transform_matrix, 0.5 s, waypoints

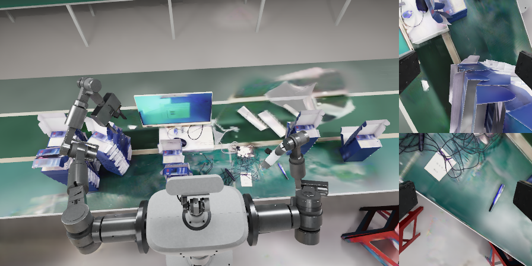R 391 -432 319, 21 0 -98, 63 -77 14, 94. L 604 410 458, -10 -26 -96, -92 39 -1, 94. Camera -178 -5 1556, 53 -3 -85, -6 -100 -1
right matrix: 0.747 0.629 0.214 0.391 0.644 -0.765 0.000 -0.432 0.164 0.138 -0.977 0.319; gripper: 0.094
left matrix: -0.375 -0.921 -0.102 0.604 -0.884 0.389 -0.258 0.410 0.278 -0.006 -0.961 0.458; gripper: 0.094

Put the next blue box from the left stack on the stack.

right matrix: 0.747 0.629 0.215 0.391 0.645 -0.765 -0.001 -0.432 0.164 0.139 -0.977 0.319; gripper: 0.093
left matrix: -0.449 -0.885 -0.126 0.567 -0.857 0.466 -0.218 0.467 0.251 0.010 -0.968 0.508
